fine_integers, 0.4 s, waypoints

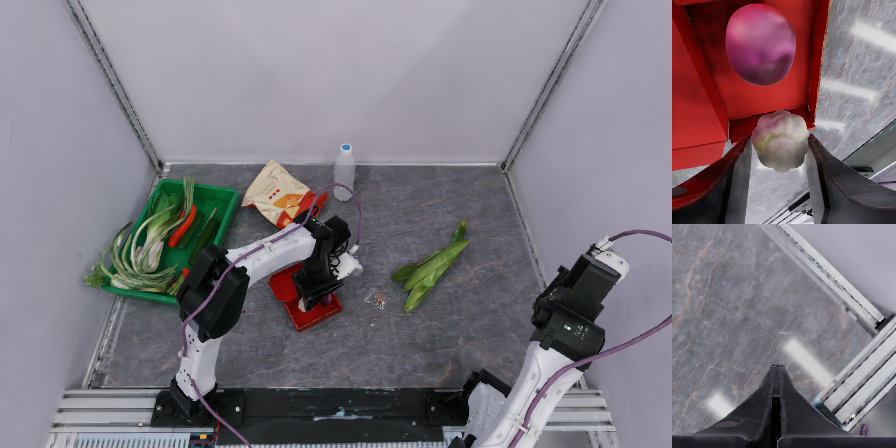R 146 -427 264, 55 -54 -64, -70 -72 0, 0. L 234 69 66, -16 -8 -98, -87 -47 18, 34. Camera -160 16 981, 56 -2 -83, 0 -100 2
14624,-42666,26355,23969,-9702,11210,0,23436,6867,6569,25661,-15339,-1496,3445

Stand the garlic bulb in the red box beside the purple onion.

14634,-42658,26359,23972,-9683,11196,0,23513,6905,5387,25701,-15480,-1790,2214
